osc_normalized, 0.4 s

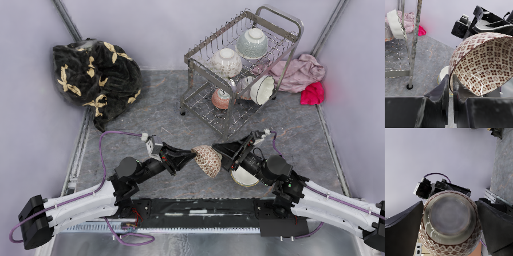R 139 -45 267, 63 77 6, 6 2 -100, 77. L 135 35 252, 43 -88 22, -88 -35 33, 4. Camera -170 9 954, 50 3 -87, 1 -100 -3

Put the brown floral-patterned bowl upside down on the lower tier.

[0.003, -0.006, -0.001, -0.004, -0.001, -0.005, -0.77, 0.000, 0.000, 0.000, 0.000, 0.000, 0.000, 1.00]
